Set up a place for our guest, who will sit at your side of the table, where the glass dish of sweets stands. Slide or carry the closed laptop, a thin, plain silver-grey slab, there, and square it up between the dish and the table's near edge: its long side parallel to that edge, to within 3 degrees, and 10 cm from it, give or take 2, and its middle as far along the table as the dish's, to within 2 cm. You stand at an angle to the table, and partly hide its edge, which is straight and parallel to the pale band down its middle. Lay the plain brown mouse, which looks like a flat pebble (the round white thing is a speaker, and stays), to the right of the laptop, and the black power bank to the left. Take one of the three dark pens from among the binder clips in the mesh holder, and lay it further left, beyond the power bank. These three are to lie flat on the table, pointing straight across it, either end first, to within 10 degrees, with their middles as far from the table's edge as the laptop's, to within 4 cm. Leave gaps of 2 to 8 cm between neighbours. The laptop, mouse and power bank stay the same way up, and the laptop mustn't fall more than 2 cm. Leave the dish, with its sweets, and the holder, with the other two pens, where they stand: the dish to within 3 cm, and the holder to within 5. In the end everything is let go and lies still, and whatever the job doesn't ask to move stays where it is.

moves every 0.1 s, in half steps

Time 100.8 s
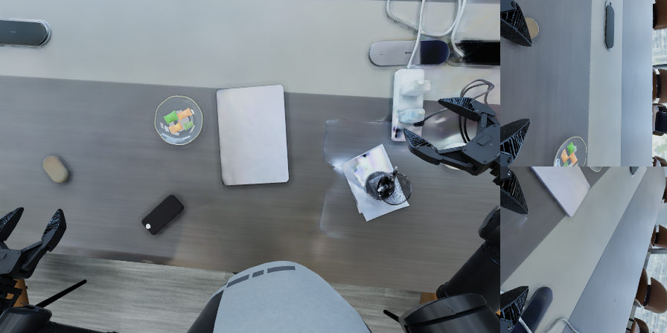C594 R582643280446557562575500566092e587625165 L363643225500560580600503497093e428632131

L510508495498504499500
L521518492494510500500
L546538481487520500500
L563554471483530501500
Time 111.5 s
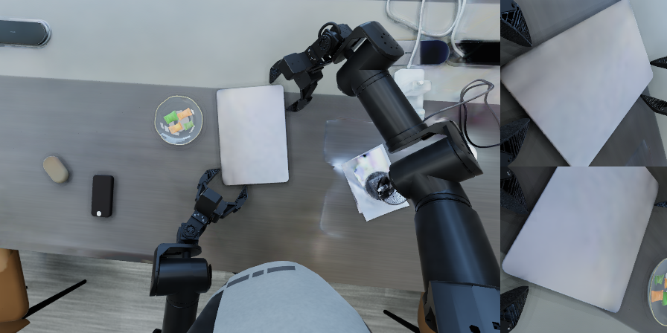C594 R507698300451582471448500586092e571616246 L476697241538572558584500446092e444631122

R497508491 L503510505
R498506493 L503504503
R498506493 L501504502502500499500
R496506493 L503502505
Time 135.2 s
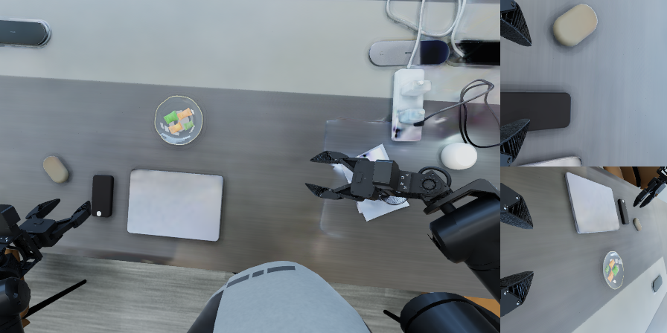C594 R530661245421560512525514596056e618593166 L351683223500587550600500500093e392603125

R635470525494538505487 L433490555494446500500
R635470523494536505491 L437492556494446498500
R635478516494536506489e453484427 L436492558497446497500e513558621
R634484508496538507492e453490435 L440492559497446495500e515548634
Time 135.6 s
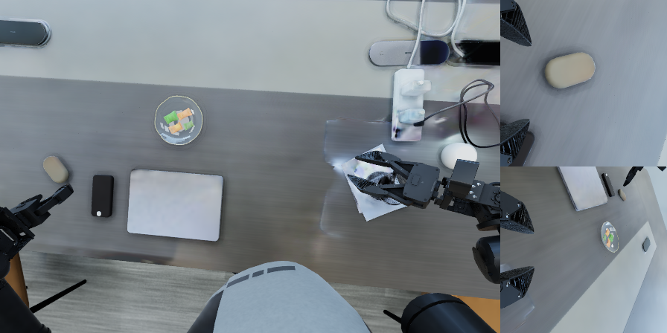C594 R556655248423556529547520586043e611587150 L336683231480590540592502540093e393613145

R635498496496538507493 L449496556497452495495
R636510481496536507495 L459496552499460496495
R625524474496534505500 L477502535499474496500
R616530469498532506500 L489504524502484494500
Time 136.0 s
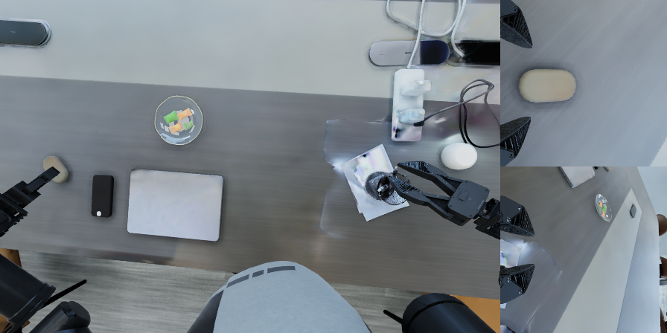C594 R581657245429553546565524573038e604586141 L328683238473591532579501561088e395616164

R584532471498524506500e493490489 L495504511501492498500
R559534478499518504500e506486500 L500500506
R527530479497508503500 L503500505e490492491
R511524485 Le489490488
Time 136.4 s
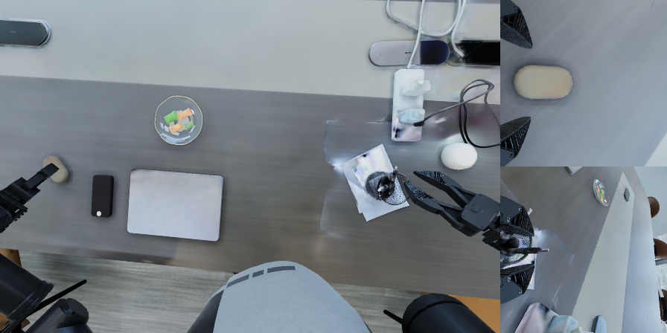C594 R591663241433552553571526565038e603585140 L328682240473591533578500563088e395615165

R500512494 L494502494
R499506498e510490503 L501504498
Re510488503
R501502496
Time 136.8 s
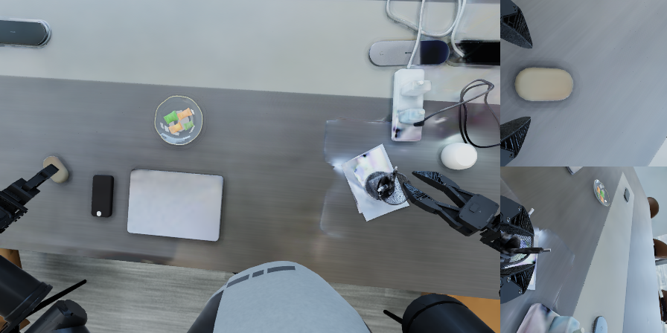C594 R591663241432551553571526565038e604584141 L328683239473591532578500563088e394615165

hold
L496500499
hold
hold
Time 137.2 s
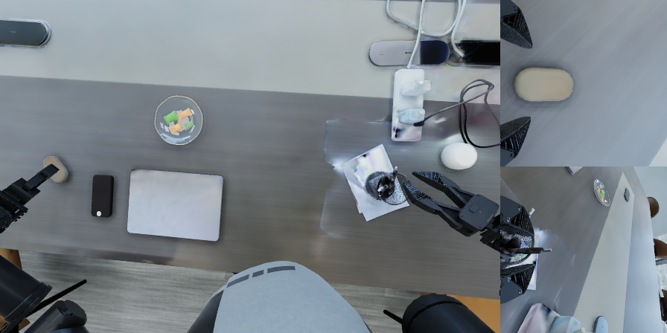C594 R591663241432551553571526565038e604584141 L328683239473591532578501563088e394614165

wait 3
R489508507 L497508503
R481514513 L496518507
R468522524 L492534512
R461526530e520508523 L490546520
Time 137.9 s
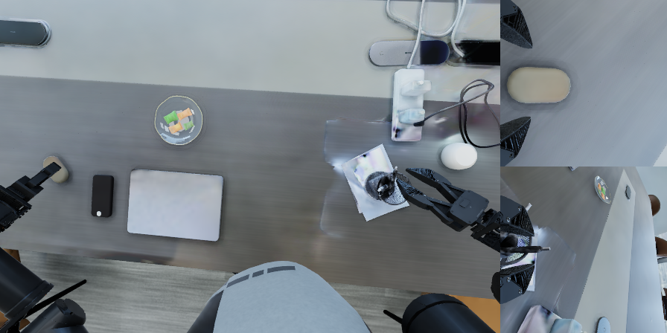C594 R588667244433552553572526564038e605586142 L326688241473591532578501563088e394614166

R468518524e523498522 L491546516
R478510510 L493540515
R491506501 L498526512
R498500501 L501516509
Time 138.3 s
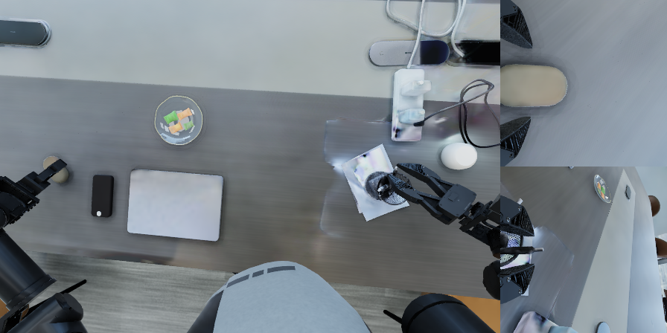C594 R584669246433551553571527565038e607586145 L324695243473591532578501563088e393613170

R499500502500498500462 L502506507502500499460
R499500504500498500462e507494504 L503502503502500499460
R499498504501500498472 L503500503501500498461
R498498499500500500491 L503500503500500500479
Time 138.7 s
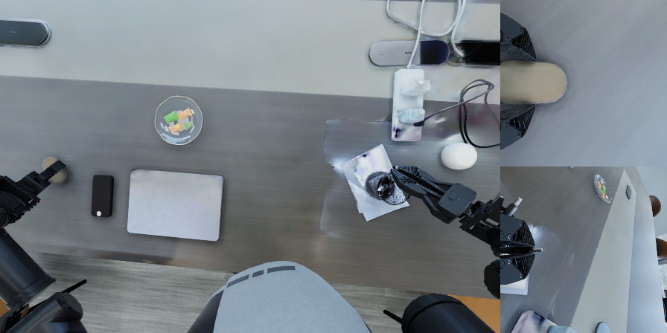C594 R584669246432552553571526565007e608585145 L324695243473591532577501563058e393613170

R499500498500500500494 L501500502500500500486
R502500501500500500494 L503500503501500498486
R499500502500500500494 L502500501500500500486
hold
